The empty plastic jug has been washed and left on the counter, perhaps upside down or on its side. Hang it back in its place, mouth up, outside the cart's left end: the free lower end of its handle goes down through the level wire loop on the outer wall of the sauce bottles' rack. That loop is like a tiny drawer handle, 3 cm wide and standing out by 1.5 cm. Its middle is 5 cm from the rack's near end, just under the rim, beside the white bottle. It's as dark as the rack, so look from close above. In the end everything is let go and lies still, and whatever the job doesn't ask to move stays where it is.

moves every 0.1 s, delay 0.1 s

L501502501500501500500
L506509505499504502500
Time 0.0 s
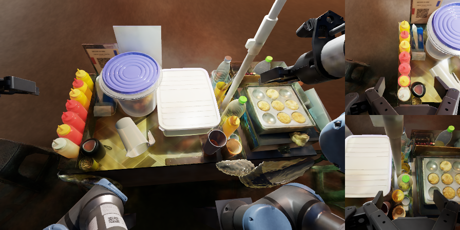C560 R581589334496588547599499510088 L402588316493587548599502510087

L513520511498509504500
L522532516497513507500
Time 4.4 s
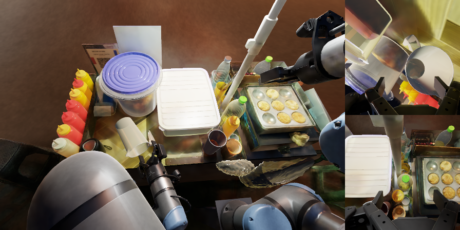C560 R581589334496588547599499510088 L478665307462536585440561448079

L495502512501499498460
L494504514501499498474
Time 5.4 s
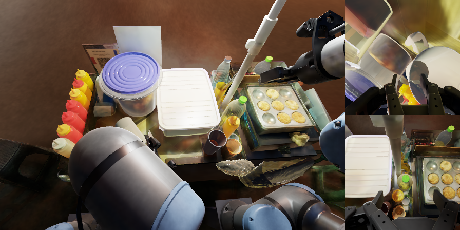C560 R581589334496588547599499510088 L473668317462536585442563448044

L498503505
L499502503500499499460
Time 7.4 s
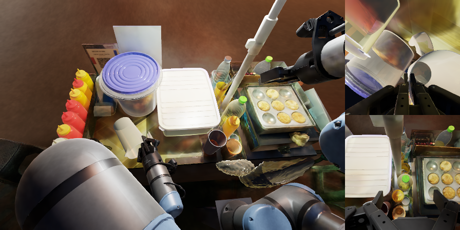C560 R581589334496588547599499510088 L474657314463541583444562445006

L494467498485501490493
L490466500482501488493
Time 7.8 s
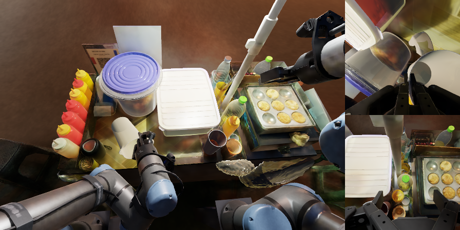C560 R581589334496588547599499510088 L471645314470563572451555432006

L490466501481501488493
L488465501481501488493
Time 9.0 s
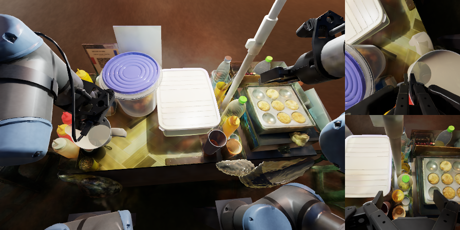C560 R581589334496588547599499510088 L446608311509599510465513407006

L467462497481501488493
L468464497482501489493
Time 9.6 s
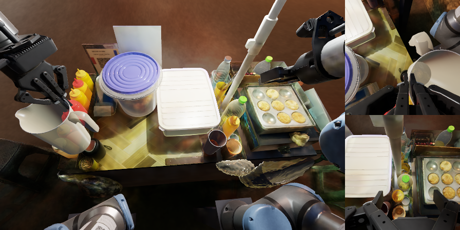C560 R581589334496588547599499510088 L431591309528594480465491407006

L496496501
hold
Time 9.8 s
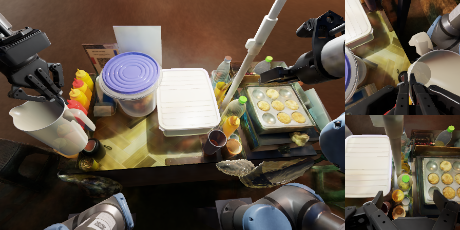C560 R581589334496588547599499510088 L430590309529593478464490407006

hold
hold
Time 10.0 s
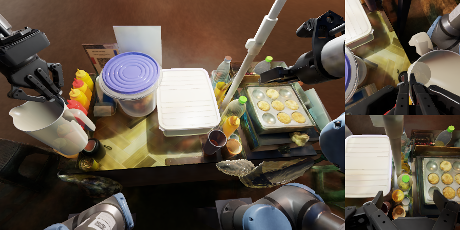C560 R581589334496588547599499510088 L430590309529593479464490407006

L490501503
L465503509501499501493
L429505513502498501493
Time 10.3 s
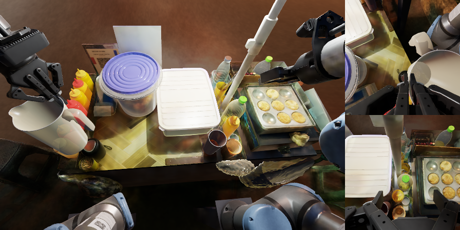C560 R581589334496588547599499510088 L426591310529593479465490407006

L396507511502497501493
L376509501502496501493
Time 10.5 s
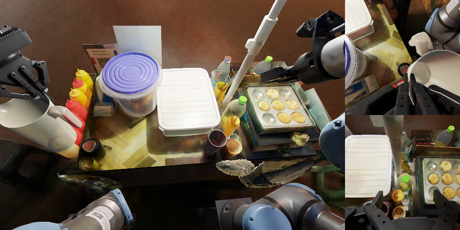C560 R581589334496588547599499510088 L409592312529594481466491406006

L369511487502496501493
L378512475502496501493
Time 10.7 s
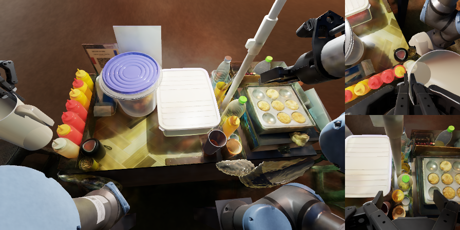C560 R581589334496588547599499510088 L386594311529594483469492405006

L399511469501497500493
L435507476
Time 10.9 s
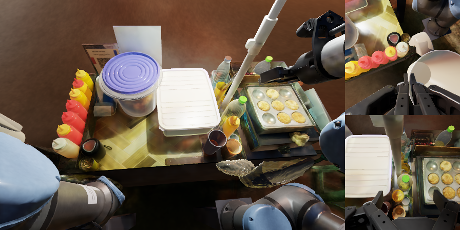C560 R581589334496588547599499510088 L366596305529594484471493405006

L470503487
L493500497
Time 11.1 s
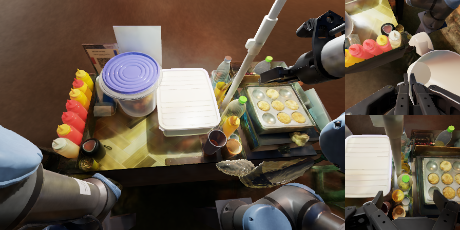C560 R581589334496588547599499510088 L358597302529594484472493404006

L499500500
hold
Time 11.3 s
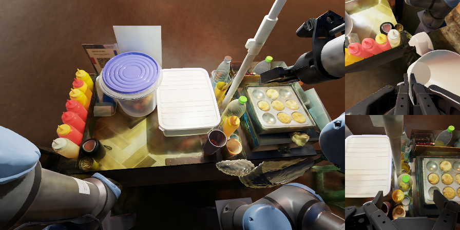C560 R581589334496588547599499510088 L358597302529594484472493404006

hold
L498507501
L496527504
L494554506
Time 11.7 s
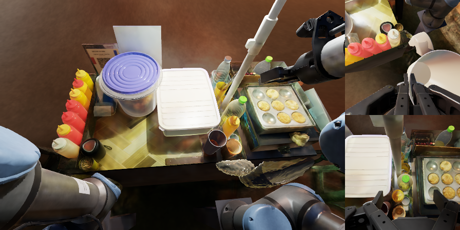C560 R581589334496588547599499510088 L357599303529595485472493404006

L497578507
L502591505500499500493
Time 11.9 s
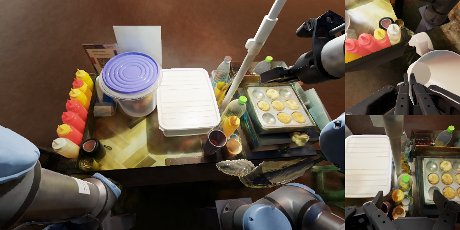C560 R581589334496588547599499510088 L356617304529595484472493404006

L509594501
L514587497
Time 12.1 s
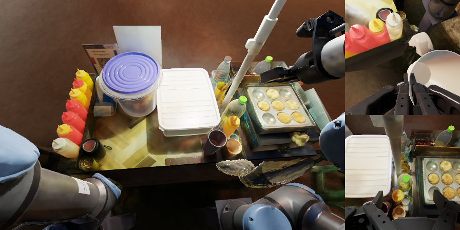C560 R581589334496588547599499510088 L357630304529595485472493404006

L516571495
L513547496
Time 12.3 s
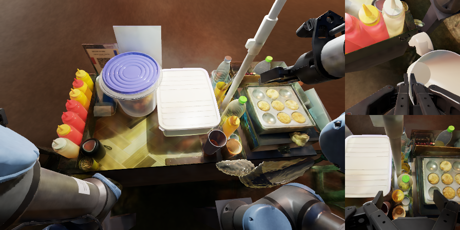C560 R581589334496588547599499510088 L360644303529595485472493404006

L507522499
L502506500
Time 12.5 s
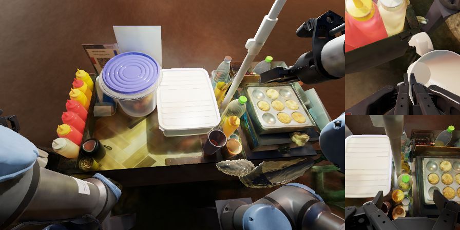C560 R581589334496588547599499510088 L362649303529595485472493404006

hold
hold
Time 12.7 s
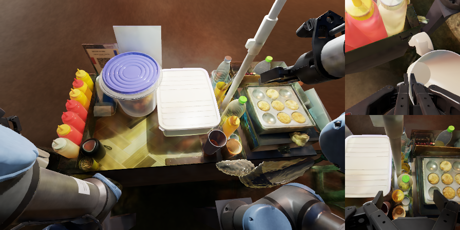C560 R581589334496588547599499510088 L362649303529595485472493404006

hold
L503501501
L505502501
L510503502
L513503502499500501493
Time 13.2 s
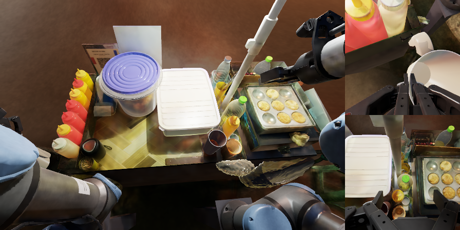C560 R581589334496588547599499510088 L363650303529594485472493404006

L515503502
L515504501
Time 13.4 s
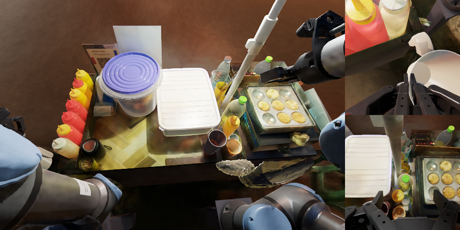C560 R581589334496588547599499510088 L367651303528595484472492404006

L512505501
L511507502500500501493
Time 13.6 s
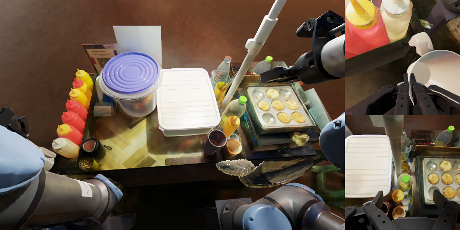C560 R581589334496588547599499510088 L369652304528595484472492404006

L506509501
L504511501
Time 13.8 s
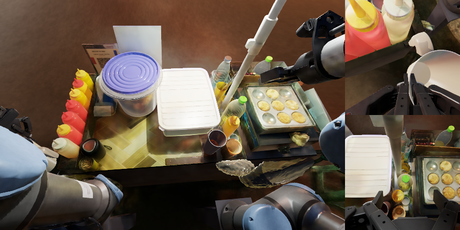C560 R581589334496588547599499510088 L370653304528595484473492404006

L501511500500500501493
L502512500
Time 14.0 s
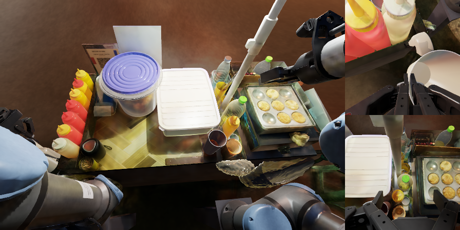C560 R581589334496588547599499510088 L370655304527595484473492404006

L502513500
L501513500500500501493
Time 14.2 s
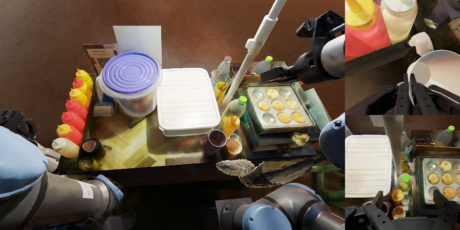C560 R581589334496588547599499510088 L370657304527595484473491404006

L500510500
L500509500
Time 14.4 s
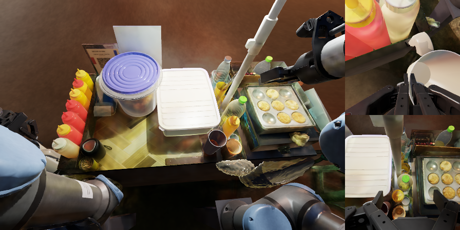C560 R581589334496588547599499510088 L370659304526595484473491404006

L501509500
L501510500
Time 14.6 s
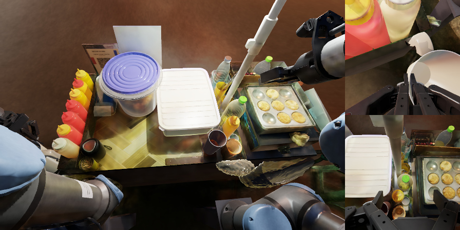C560 R581589334496588547599499510088 L370661304526595484473491404006

L501506500
L500506500
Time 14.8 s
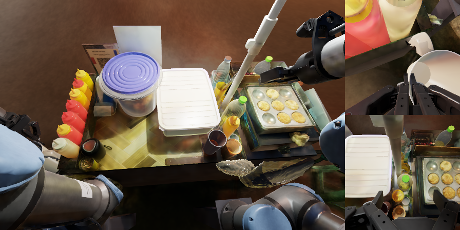C560 R581589334496588547599499510088 L370662304526595484473491404006

L501506500
L501507500
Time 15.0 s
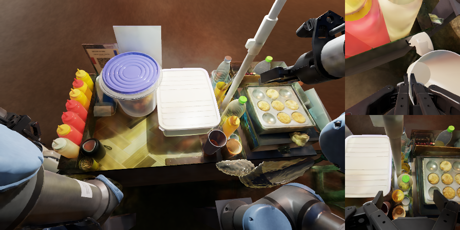C560 R581589334496588547599499510088 L370663304526595484473491404006

L500506500
L500506500
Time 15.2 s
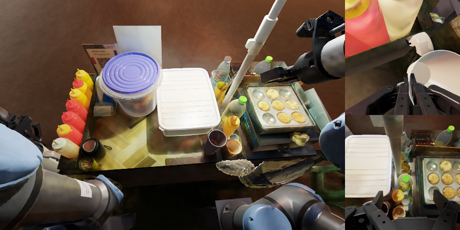C560 R581589334496588547599499510088 L370664304526595484473491404006

L500506500
L501505500
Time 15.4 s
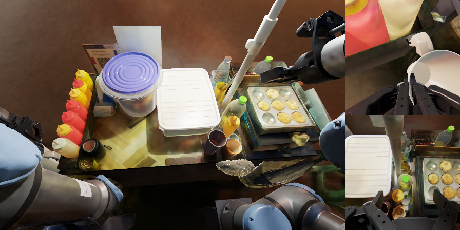C560 R581589334496588547599499510088 L370665304526595484473491404006

L501504500
L501504500
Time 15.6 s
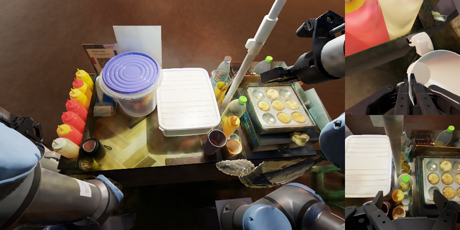C560 R581589334496588547599499510088 L370666304526595484473491404006

L500504500
L500504500
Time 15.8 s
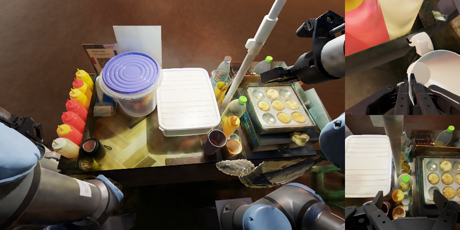C560 R581589334496588547599499510088 L370666304526595484473491404006

L500503500
L500503500
